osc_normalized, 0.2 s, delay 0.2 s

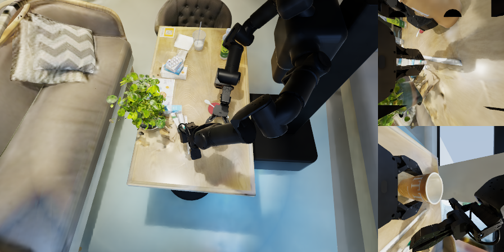R 307 344 54, 14 91 -38, 99 -16 0, 81. L 474 296 62, 21 -62 -76, 95 31 0, 16. Camera 403 828 1114, 4 -46 -89, -100 -7 -1

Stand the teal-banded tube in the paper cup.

[0.000, 0.000, 0.000, 0.000, 0.000, 0.000, -0.44, -0.007, 0.005, 0.017, 0.026, 0.052, 0.055, 0.82]
